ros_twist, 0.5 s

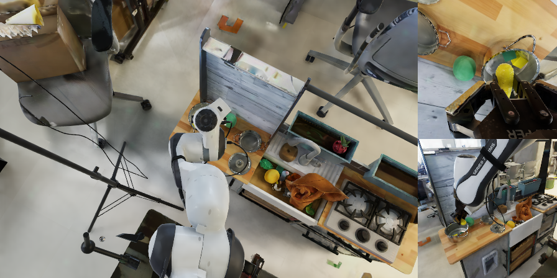R 745 312 103, 30 15 -94, -45 89 0, 33. Camera 381 98 1311, 23 14 -96, 50 -87 0

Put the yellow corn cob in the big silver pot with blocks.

twist: {linear: {x: -0.001, y: 0.000, z: -0.001}, angular: {x: 0.00, y: 0.00, z: 0.00}}
gripper: {position: 0.000}
